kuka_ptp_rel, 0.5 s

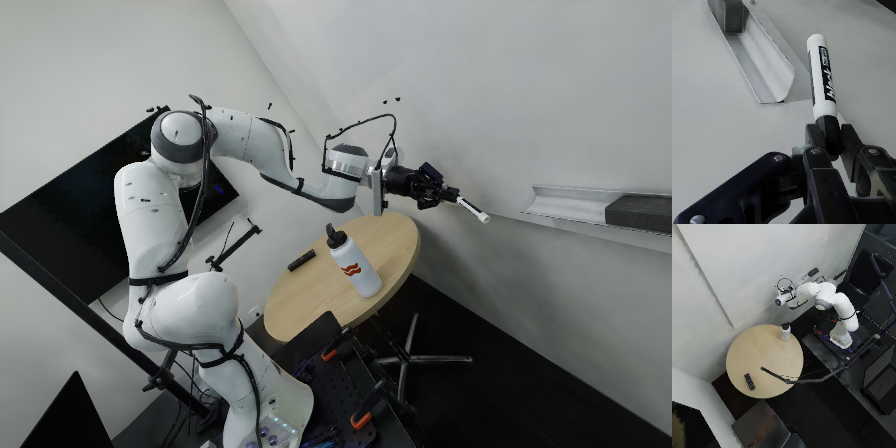R joints 54 33 -33 -115 -58 123 35, 615 41 267, 35 -82 -45, -30 36 -88, 17. Camera 246 -612 647, 13 92 -36, 78 -32 -53

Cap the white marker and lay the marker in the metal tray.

PTP_REL {A1 -2.86, A2 1.37, A3 -3.92, A4 -1.62, A5 -8.92, A6 3.43, A7 -1.69}
GRIP(0.1)
